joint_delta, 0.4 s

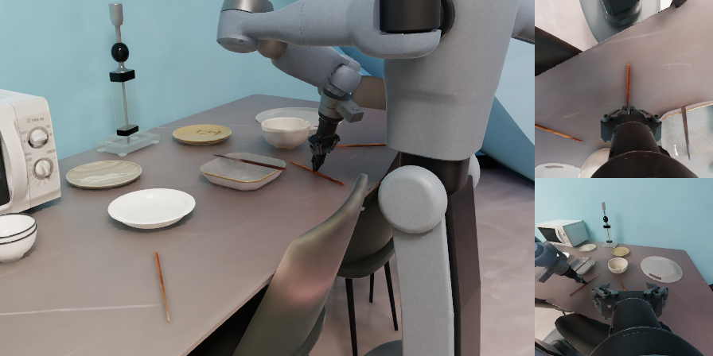R joints -129 52 109 123 50 -35 -51, 297 -449 266, 75 31 -59, 38 -93 -1, 103. L joints 153 84 -95 -103 30 1 66, 373 -108 13, 30 -10 -95, 31 95 0, 6. Camera -386 1129 541, 56 -75 -36, -80 -60 0

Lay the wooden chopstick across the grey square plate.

L496500495495495501507494
